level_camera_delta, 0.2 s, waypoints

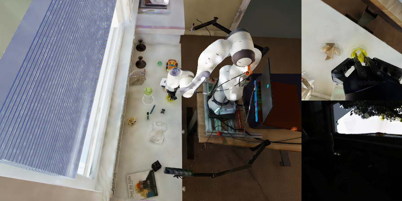R 152 1356 722, 0 100 0, 43 0 -90, 22. Camera 1394, 0 89 46, 100 0 0

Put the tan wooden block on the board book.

R499489500501501499501
